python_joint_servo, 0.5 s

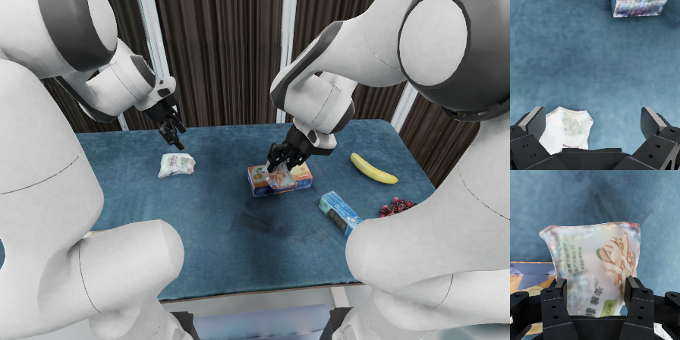R joints -19 -3 35 -147 44 140 94, 409 -62 145, -7 42 -91, -36 83 41, 46. L joints 22 10 -16 -127 -30 132 65, 537 237 160, 2 -41 -91, -99 -12 4, 85. Camera -205 21 749, 71 -1 -70, -2 -100 0
right.servo_j([-0.324, -0.050, 0.613, -2.567, 0.766, 2.437, 1.649])
right.gripper.move(0.046)
left.servo_j([0.383, 0.183, -0.281, -2.223, -0.516, 2.301, 1.136])
left.gripper.move(0.085)

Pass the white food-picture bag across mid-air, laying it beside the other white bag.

right.servo_j([-0.375, 0.002, 0.516, -2.525, 1.154, 2.152, 1.387])
left.servo_j([0.469, 0.081, -0.296, -2.376, -0.974, 2.048, 1.493])
